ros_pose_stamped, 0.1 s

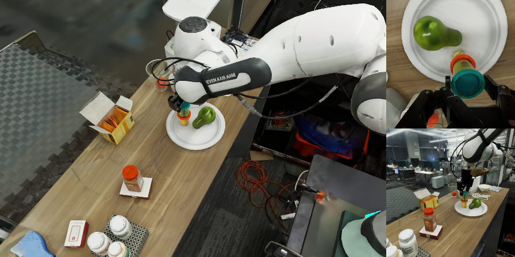R 695 -104 109, 12 -2 -99, 16 99 0, 51. Camera 372 400 851, 27 -48 -83, -87 -49 0
pose: {position: {x: 0.6947, y: -0.1038, z: 0.1087}, orientation: {x: 0.080, y: 0.995, z: -0.005, w: 0.060}}
gripper: {position: 0.0509}

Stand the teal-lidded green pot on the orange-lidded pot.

pose: {position: {x: 0.6947, y: -0.1038, z: 0.1087}, orientation: {x: 0.080, y: 0.995, z: -0.004, w: 0.060}}
gripper: {position: 0.0650}
